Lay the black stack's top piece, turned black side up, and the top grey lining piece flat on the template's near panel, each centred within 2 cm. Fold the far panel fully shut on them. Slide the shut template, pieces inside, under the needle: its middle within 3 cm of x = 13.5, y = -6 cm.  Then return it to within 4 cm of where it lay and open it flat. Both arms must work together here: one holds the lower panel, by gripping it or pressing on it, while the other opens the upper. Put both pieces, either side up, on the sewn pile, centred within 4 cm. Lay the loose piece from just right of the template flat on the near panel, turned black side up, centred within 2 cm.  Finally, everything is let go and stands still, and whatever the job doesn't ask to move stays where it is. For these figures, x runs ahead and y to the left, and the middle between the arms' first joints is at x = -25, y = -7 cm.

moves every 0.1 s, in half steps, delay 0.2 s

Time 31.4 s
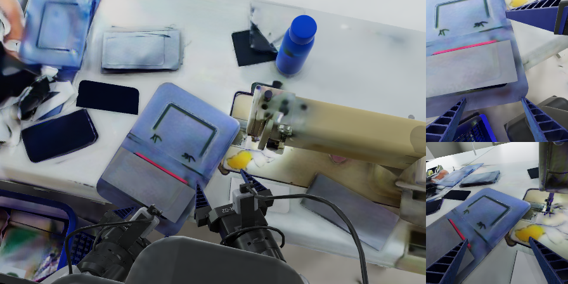C577 R504769293466539585594523527097e549710176 L470775270536576554576510436087e397695197

R496512517
R497510513
R496508511
R498508509
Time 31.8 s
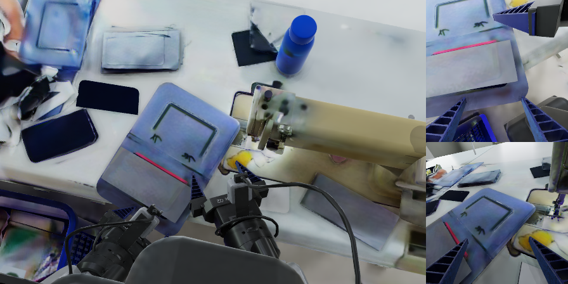C577 R502772297466539585594523527097e547712181 L470775270536576554576510436087e397695197

R498508509e507504515
R498508509e507504515
R495508507
R499506504
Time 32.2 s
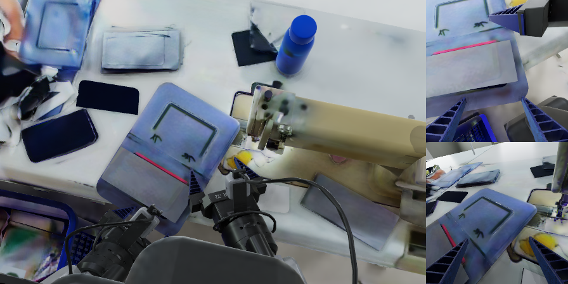C577 R501773299466539586594523526097e547713183 L470775270536576554576510436087e397695197

hold
hold
hold
hold
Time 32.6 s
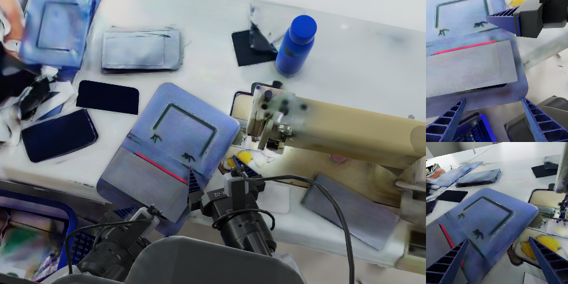C577 R501773300466539585594522527097e547713184 L470775270536576554576510436087e397696197

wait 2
L500502502
L500504502
L500506500
L500506500
L498506500
L498504502
L498506502
